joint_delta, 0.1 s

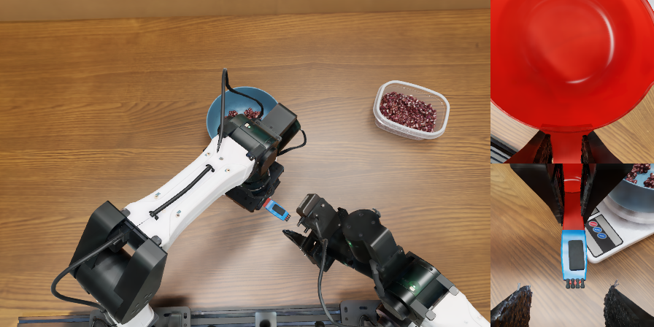R joints 40 37 18 -20 -10 -6, 175 -64 139, 50 64 -59, 79 -62 0, 44. L joints -42 105 82 -67 8 -94, 235 7 120, -10 -10 -99, 79 -62 -1, 19. Camera 26 31 913, 33 0 -94, -3 -100 -1

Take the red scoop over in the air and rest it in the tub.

R508519492538510508501 L500505506492500501487
